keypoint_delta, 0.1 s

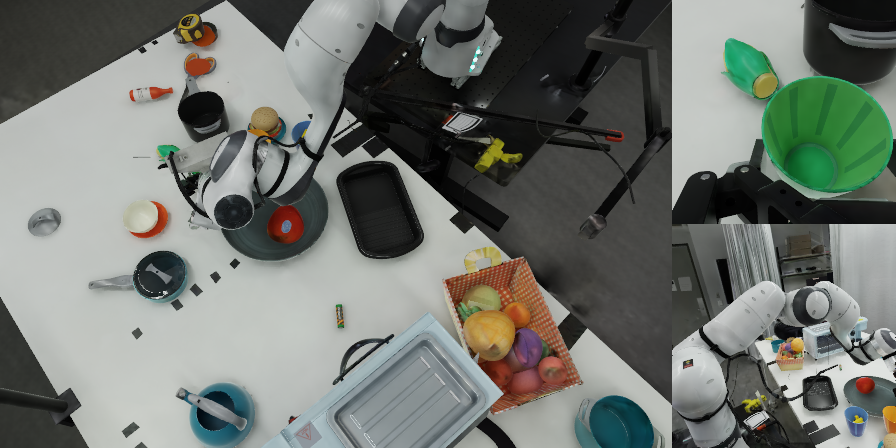R -302 1032 682, -34 63 69, 89 -3 46, 86. Camera 1081, 0 89 46, 100 0 0

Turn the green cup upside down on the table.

R497505500527493516454499482
